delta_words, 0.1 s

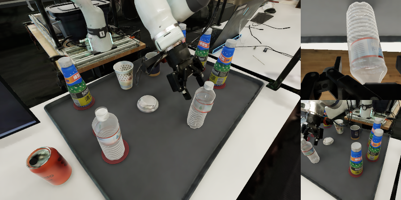R 149 329 361, 49 75 -45, 68 -1 73, 88. Camera 477, -1 71 71, 100 1 0

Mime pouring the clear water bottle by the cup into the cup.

R right 13 down 13 near 13 tipnear 1 open 1
